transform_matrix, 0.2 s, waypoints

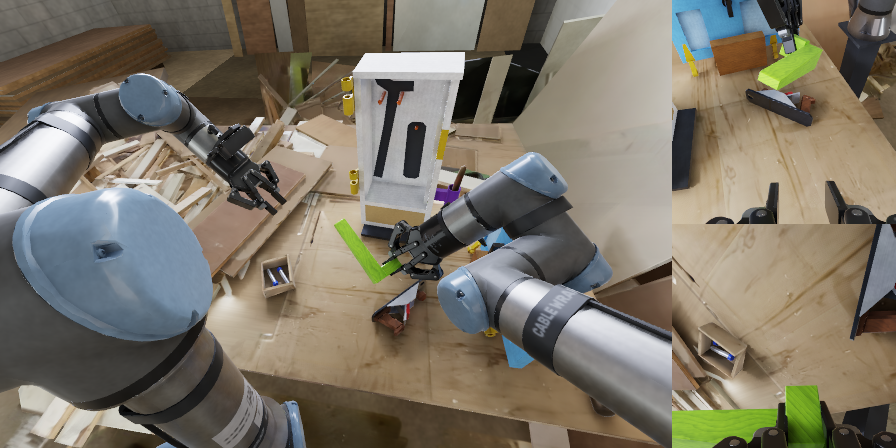R 410 -5 222, -5 63 -78, -63 -62 -46, 23. L 499 267 302, -22 -68 -70, -95 30 0, 35. Camera 73 6 734, 65 19 -74, 17 -98 -10
right matrix: 0.776 -0.629 -0.047 0.410 -0.468 -0.625 0.625 -0.005 -0.423 -0.463 -0.779 0.222; gripper: 0.023
left matrix: -0.211 -0.953 -0.217 0.499 -0.672 0.302 -0.676 0.267 0.709 0.003 -0.705 0.302; gripper: 0.035

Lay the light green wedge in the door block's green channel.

right matrix: 0.969 -0.245 -0.041 0.457 -0.162 -0.748 0.644 -0.092 -0.188 -0.617 -0.764 0.288; gripper: 0.000
left matrix: -0.210 -0.954 -0.215 0.499 -0.673 0.300 -0.676 0.267 0.710 0.003 -0.705 0.302
